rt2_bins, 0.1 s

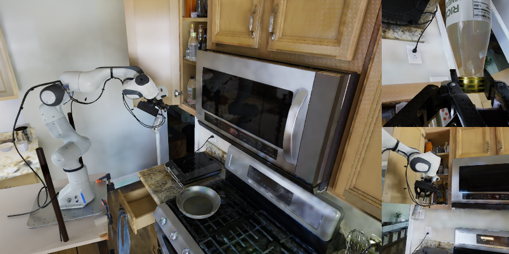R 549 57 553, 42 57 -70, -63 74 22, 34. Camera 237 -1375 1078, 30 86 -41, 94 -33 0

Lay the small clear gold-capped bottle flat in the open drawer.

0 124 126 122 127 131 131 255
